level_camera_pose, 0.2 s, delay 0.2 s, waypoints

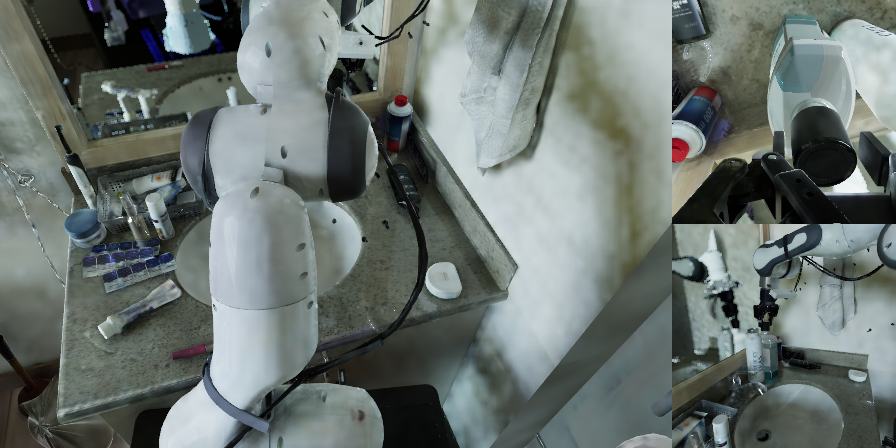R -2 595 948, -1 98 20, -100 -1 2, 57. Camera 853, 1 75 66, 100 -1 0
R500649487499598520400499502057

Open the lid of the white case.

R500645485501598518400500504062
